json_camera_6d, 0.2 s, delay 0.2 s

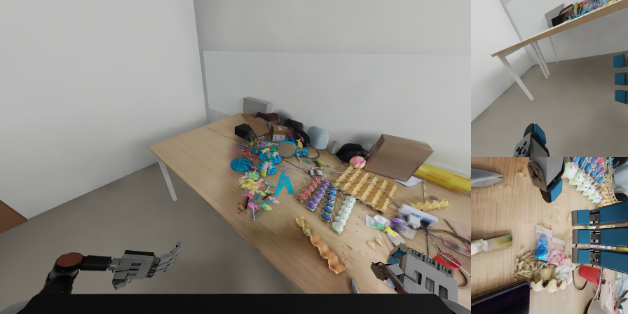R 549 397 549, 13 63 76, -96 28 -6, 33, tips -99 -64 137, -97 -109 134, -73 -127 131, -46 -142 128. L -433 472 750, -28 -21 94, 96 -12 26, 144, tips -104 36 147, -157 205 127, -127 221 126, -95 235 127. Base. Camera 729, 0 -81 -58
{"right": {"position": [0.549, 0.397, 0.549], "rotation": [0.249, 0.724, -0.643, -0.959, 0.276, -0.061], "gripper": 0.033, "thumb": [-0.099, -0.064, 0.137], "index": [-0.097, -0.109, 0.134], "middle": [-0.073, -0.127, 0.131], "ring": [-0.046, -0.142, 0.128]}, "left": {"position": [-0.433, 0.472, 0.750], "rotation": [-0.058, -0.970, -0.238, 0.959, -0.120, 0.258], "gripper": 0.144, "thumb": [-0.104, 0.036, 0.147], "index": [-0.157, 0.205, 0.127], "middle": [-0.127, 0.221, 0.126], "ring": [-0.095, 0.235, 0.127]}, "base": [0.000, 0.000, 0.000]}

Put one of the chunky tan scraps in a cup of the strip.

{"right": {"position": [0.550, 0.377, 0.587], "rotation": [0.609, 0.584, -0.537, -0.790, 0.507, -0.345], "gripper": 0.034, "thumb": [-0.100, -0.064, 0.137], "index": [-0.097, -0.108, 0.134], "middle": [-0.072, -0.126, 0.131], "ring": [-0.046, -0.141, 0.128]}, "left": {"position": [-0.434, 0.472, 0.750], "rotation": [-0.058, -0.970, -0.237, 0.959, -0.121, 0.258], "gripper": 0.144, "thumb": [-0.104, 0.036, 0.147], "index": [-0.157, 0.205, 0.127], "middle": [-0.127, 0.221, 0.126], "ring": [-0.095, 0.235, 0.127]}, "base": [0.000, 0.000, 0.000]}
